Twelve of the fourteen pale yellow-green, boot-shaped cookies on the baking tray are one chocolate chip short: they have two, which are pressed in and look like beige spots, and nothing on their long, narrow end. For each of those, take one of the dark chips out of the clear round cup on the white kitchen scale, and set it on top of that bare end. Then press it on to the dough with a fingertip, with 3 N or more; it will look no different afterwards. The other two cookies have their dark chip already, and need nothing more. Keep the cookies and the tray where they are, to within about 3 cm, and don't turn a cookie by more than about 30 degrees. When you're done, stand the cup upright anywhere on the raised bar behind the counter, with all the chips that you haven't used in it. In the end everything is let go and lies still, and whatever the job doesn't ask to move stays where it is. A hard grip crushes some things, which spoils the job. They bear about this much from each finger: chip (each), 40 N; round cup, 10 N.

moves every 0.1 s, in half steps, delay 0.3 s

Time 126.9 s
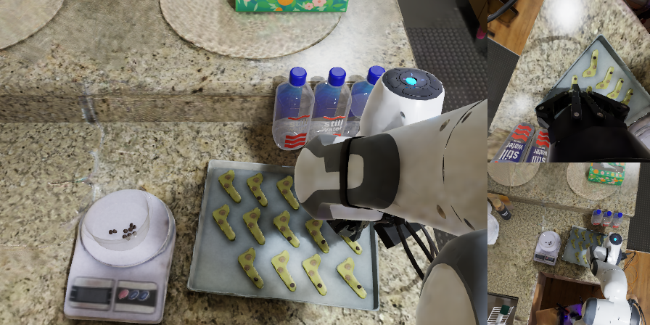C553 R550698361500600499417500445000e549559270

R506502491
R510504482
R513508474
R515510466
R512506472
R508502479
R503498486
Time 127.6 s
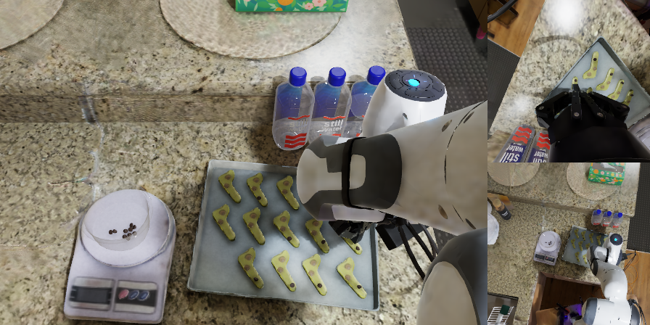C553 R552700359500600498416499446000e550559270

R502496488506498499500
R502496488506498499500
R502494490506498499500
R502494490
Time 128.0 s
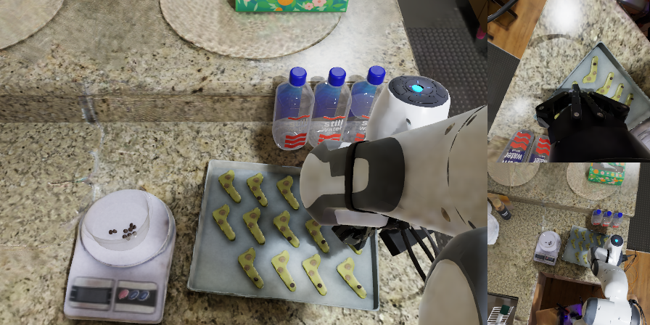C553 R552700358500600497416498446000e550559270

R504494493
R503496496
hold
hold
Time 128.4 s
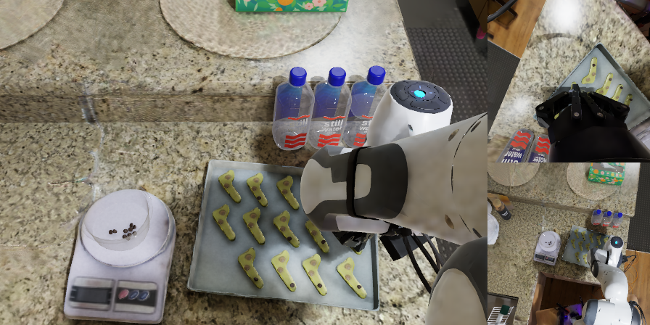C553 R552700357499600499416499445000e550558269

hold
R497504504
R498504502
R498504502
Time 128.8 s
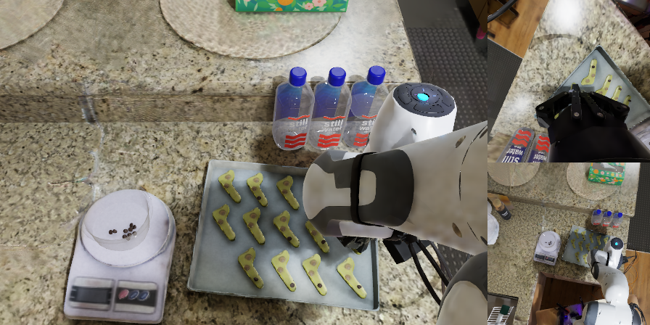C553 R553699357500600500417500445000e551558267

R500504502
R500504502
R502504502
R502504502
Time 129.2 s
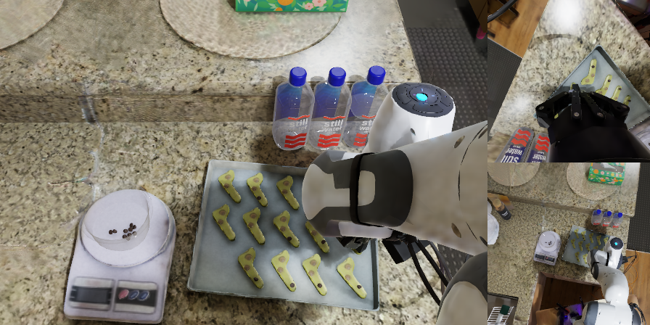C553 R552699357500600500417500444000e551558267

R501504504
R499504504
R499506506
R498508508
R498510508
R498510510
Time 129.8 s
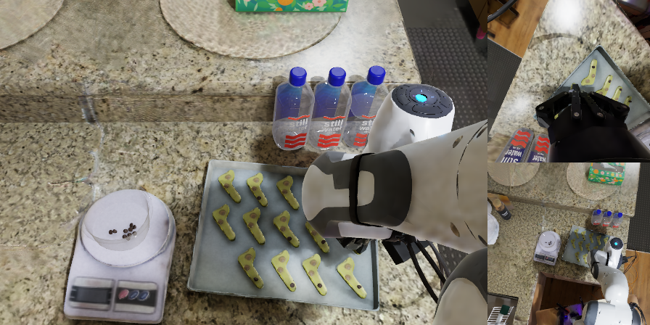C553 R553700357500600500417500444000e550558268

R498512508
R499516506
R499522504
R500526500
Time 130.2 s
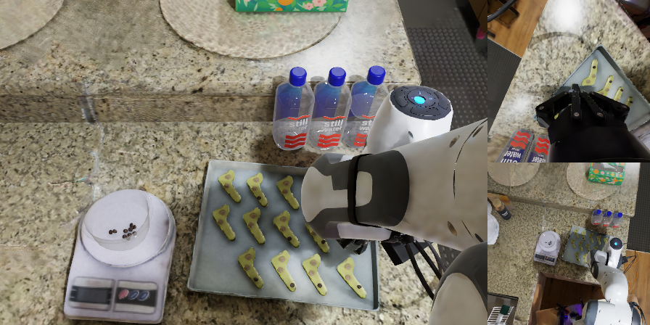C553 R553701357500600500417501444000e550558268

R498526500
R498526498
R498526498
R498526498
R498526498
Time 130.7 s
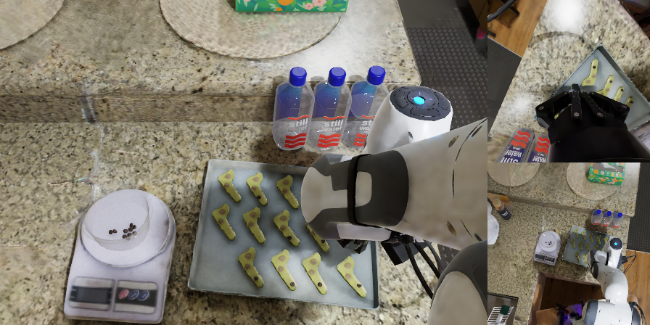C553 R553701358500600501417501444000e551558268

R498526498
R498526498
R498526498
R498526498
R498526498
R499526496
R499526496
R499526496
R499506496
R499488496
R499450496
R499410496
R487378495498498502500
R475360495500494502500
R440384492501482504500
R410414490501470504500
R369450490501454504500
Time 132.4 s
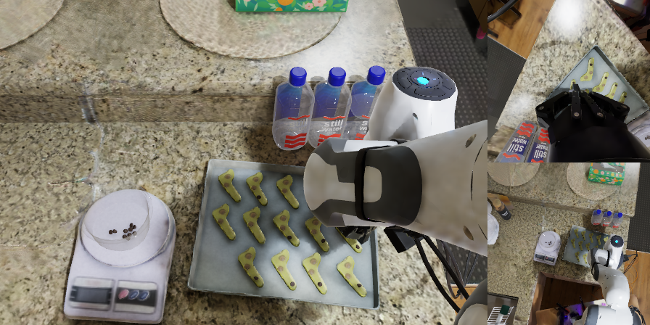C553 R552689359501600501418501443000e552557262

R344476493501442504500
R319488497501432506500
R302492501502426509500
R288494509502420513500
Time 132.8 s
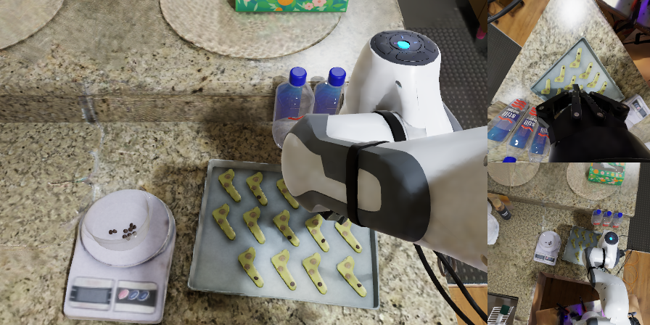C553 R532679358499600504432502427000e551556255

R281498516502418513500
R280500519500418512500
R282502522498418512500
R292504522498422512500
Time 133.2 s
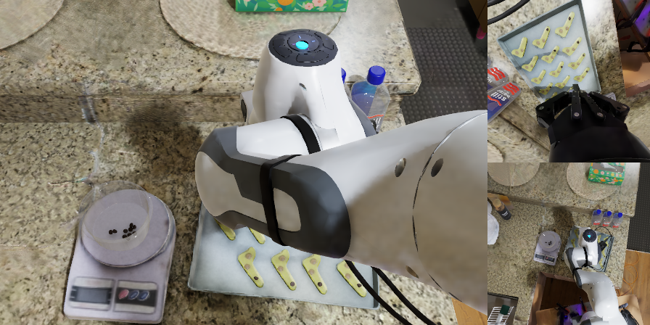C553 R504678357494600505461502408000e547556258

R302504522496424511500
R327504519494434511500
R348500517492440509500
R385498514490454508500
